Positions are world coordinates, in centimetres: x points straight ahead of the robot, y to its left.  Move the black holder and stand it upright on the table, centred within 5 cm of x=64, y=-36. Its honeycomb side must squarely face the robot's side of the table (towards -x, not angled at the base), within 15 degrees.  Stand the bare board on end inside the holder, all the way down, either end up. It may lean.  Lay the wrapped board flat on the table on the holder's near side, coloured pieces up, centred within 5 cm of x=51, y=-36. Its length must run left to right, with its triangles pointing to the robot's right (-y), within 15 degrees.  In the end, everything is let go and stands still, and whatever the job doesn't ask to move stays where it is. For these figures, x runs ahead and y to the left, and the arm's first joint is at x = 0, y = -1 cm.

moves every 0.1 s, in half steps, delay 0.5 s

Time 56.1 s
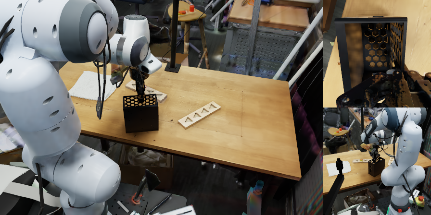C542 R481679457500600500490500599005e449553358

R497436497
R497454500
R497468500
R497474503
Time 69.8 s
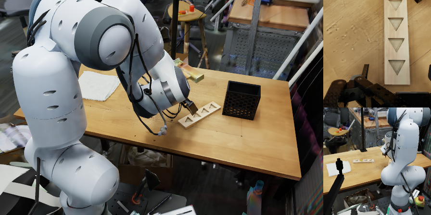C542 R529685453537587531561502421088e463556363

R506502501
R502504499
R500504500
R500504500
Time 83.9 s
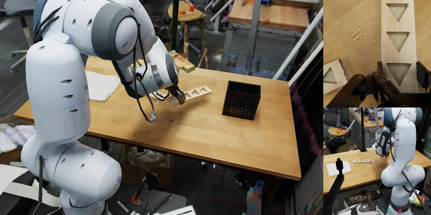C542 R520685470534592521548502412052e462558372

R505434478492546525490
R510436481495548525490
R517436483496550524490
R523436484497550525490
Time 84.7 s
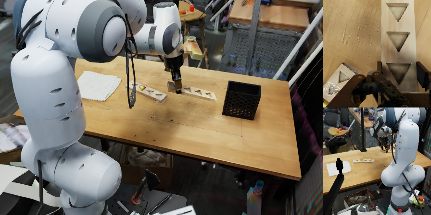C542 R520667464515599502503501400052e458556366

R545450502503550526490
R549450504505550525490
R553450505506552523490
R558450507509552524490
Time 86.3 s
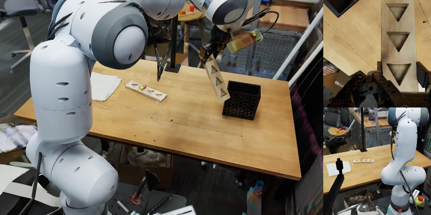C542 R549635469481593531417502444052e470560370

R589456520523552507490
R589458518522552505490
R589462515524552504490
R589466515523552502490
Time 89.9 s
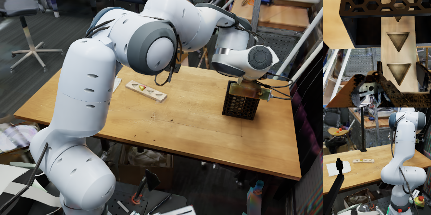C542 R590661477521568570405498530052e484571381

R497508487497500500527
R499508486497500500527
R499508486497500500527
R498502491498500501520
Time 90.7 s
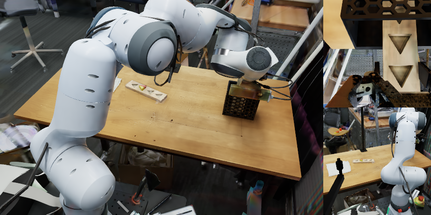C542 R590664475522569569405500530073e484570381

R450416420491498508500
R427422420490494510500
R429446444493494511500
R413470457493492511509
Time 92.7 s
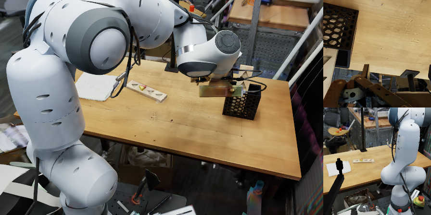C542 R545660461503583555400503501088e461555360

R411518539478474502500
R416522545477472501500
R421526552477472501500
R429526558477470498500
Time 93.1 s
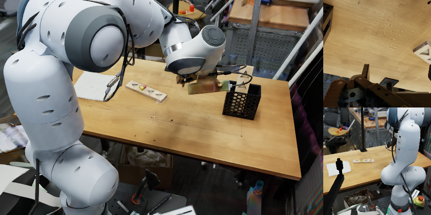C542 R531664465496588548401503486088e459555360

R434526564477470498500
R439526571476470496500
R441526574475470495500
R445526578475470492500
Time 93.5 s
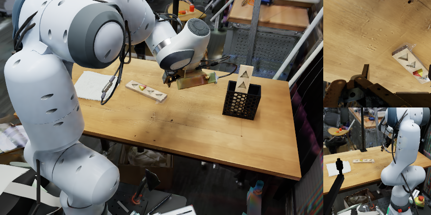C542 R516668470490592538405502470088e458555363

R448528579475470492500
R450528582477470491500
R453528582476470489500
R457528584477470488500
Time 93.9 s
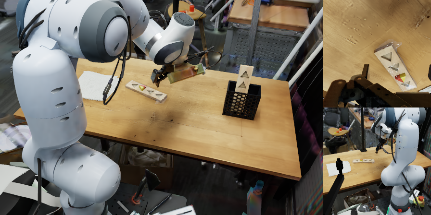C542 R505672478488595528412502453088e459557369

R462526580479472486500
R475520567483480488500
R483516558484486490500
R491512549486488489500
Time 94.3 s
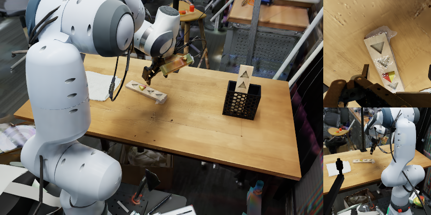C542 R493677489489598515424502435088e460561379

R494508543487490490500
R496506539487492490500
R497506534488496492500
R501504527491498492500
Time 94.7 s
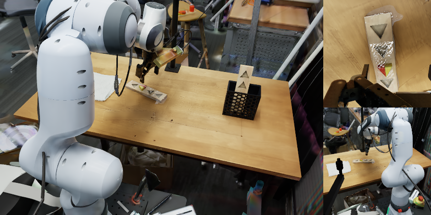C542 R487680497492599509434501425088e460565387

R502504524492500494500
R502502522492500494500
R501502523491500492500
R501502523491498492500
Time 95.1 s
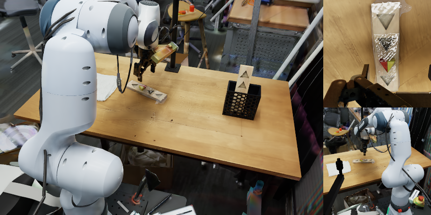C542 R485681501495600505440501420088e460568392

R502502519492502494500
R506500513492504494500
R509500508493506495500
R511498507493506495500
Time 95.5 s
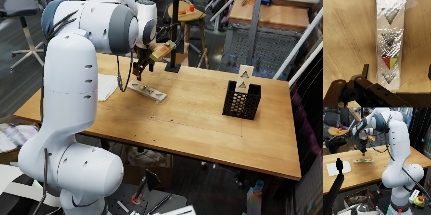C542 R483682504497600504443501418088e460570394

R511496504493506495500
R511496504493506495500
R509498505495506497500
R507500505496504498500
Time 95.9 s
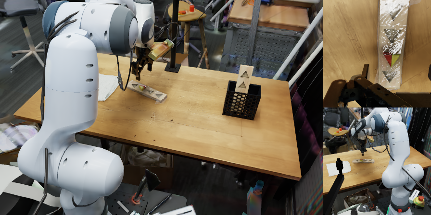C542 R482683506498600503445501416088e460571396

R505502503
R504502502
hold
hold
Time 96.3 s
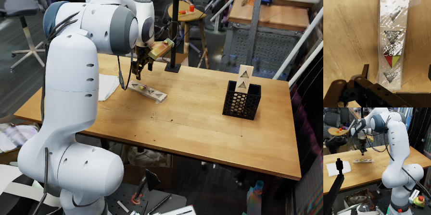C542 R483682506499600501444500417088e460572396

hold
hold
hold
hold
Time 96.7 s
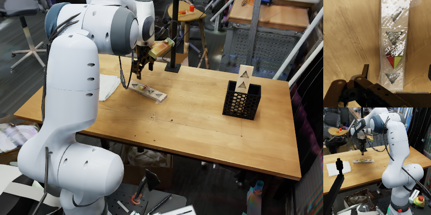C542 R484683507500600500443500418088e460573398

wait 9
R499514496
R499528496
R498554494
R499576496502496499500
R500592500
R501600504504496499500
R504592507504496499500
R503582510504496499500
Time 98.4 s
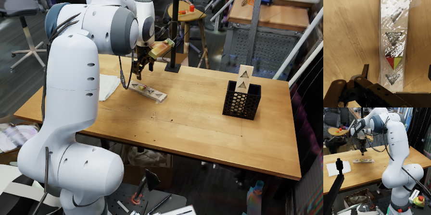C542 R483684505500600498443499418088e460573398

R504564512504496499500
R504550512504496499500
R504536512506496498488
R506528513506498498488
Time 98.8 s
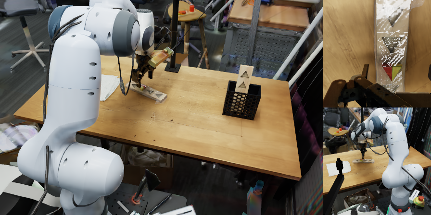C542 R483696504499600498443498418088e461576401

R506522511506498498479
R506518511504498499489
R505516509504498499478
R505516509504498499488
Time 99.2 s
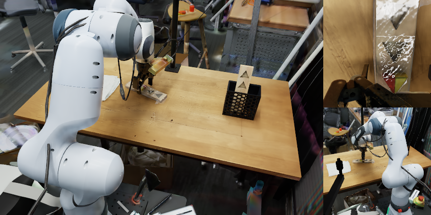C542 R483703504499600497444497418085e461579404

R503516510504498499460
R503516510504498499460
R503514510504498499460
R504514507504498499460
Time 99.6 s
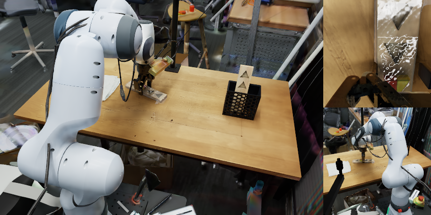C542 R483704504499600498443498418064e461579404

R504502505
R501490502
R502464499
R502440499
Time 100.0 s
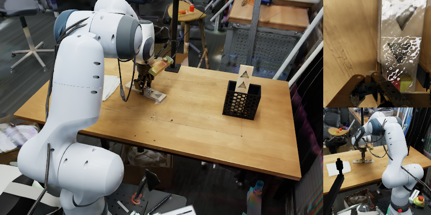C542 R483704505500600499444499417054e461579404

R500428497
R499420496
R500432490
R497450487
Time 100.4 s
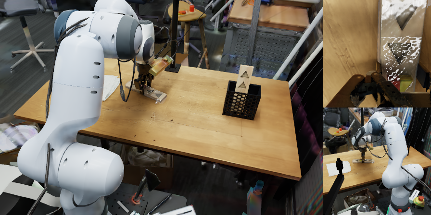C542 R483703506500600500444500417054e461579404

R497464484494500502490
R497474484494500502490
R497476484494500502490
R497474484494500502490
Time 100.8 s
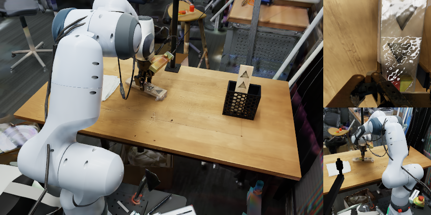C542 R484697507501600503444503417054e461577402

R498476488
R499480493
R500488497
R500496500
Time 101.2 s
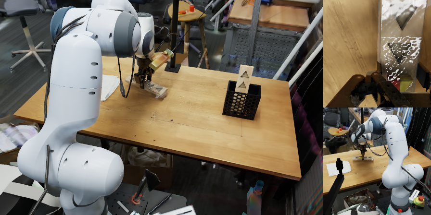C542 R484696507501600502444502417054e461576401

hold
R497506503
R497506503
R497506503
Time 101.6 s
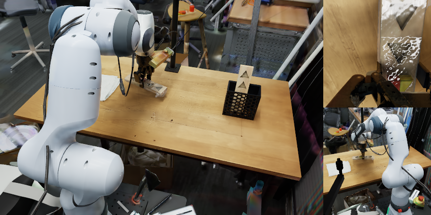C542 R483693505500600500445500417054e461575400

R497506503
R497506503
R497506503
R497504503
R498504504
R498502504
R498500504
R499498506
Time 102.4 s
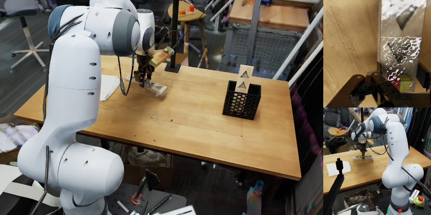C542 R484693505500600500445500417054e461575400

R501498504
R501498504
R503500503
hold
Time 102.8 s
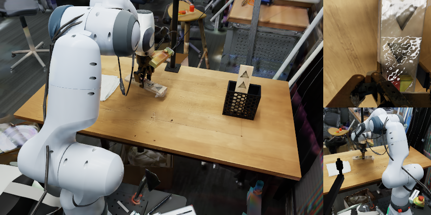C542 R483693505499600500444499417054e461575400

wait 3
R502500496500506500490
R504500489500514500490
R510500471500528500490
R515500455500542497490
R519500438500552497490
R519496425500558497490
R517488419500560497490
R516484415500560497490
R513484415500560497490
R512484413500562497490
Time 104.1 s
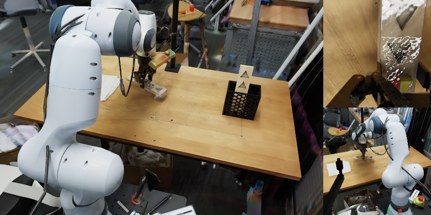C542 R486695502499600500430499428054e461574399

R510486414500562497490
R510486414500562497490
R511486416500560497490
R511486416500560497490
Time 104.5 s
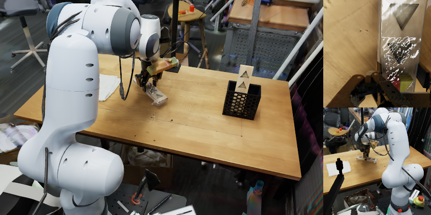C542 R489695495498600500415499448054e461571395

R513486417500560497490
R511486419500560497490
R511486419500560497490
R511488419502562499490
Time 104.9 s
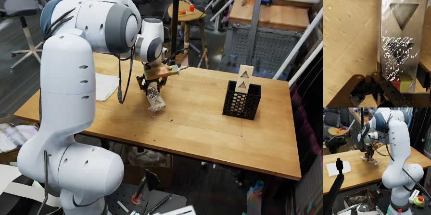C542 R493695485499600500403499477054e460567390

R511488419502562499490
R512488420502560499490
R512488420502560499490
R512486423502560499490
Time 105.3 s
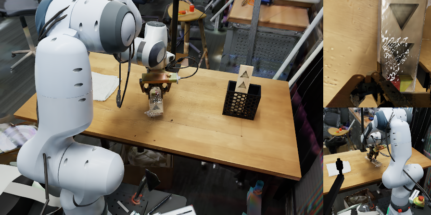C542 R496694478499600499400500502054e459564386

R512488423502560499490
R513488425502560499490
R513488425502560499490
R516488425502560499490
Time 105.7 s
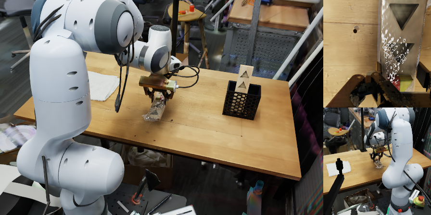C542 R501694469500600499405500530054e459562381

R517488426502560499490
R520490427502560499490
R523490427502560499490
R526490427500558497490
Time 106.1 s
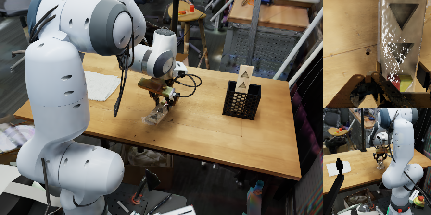C542 R505694461499600499417500556054e459560377

R530490426500558497490
R534490428499558498490
R537490428499558498490
R541490430500558497490
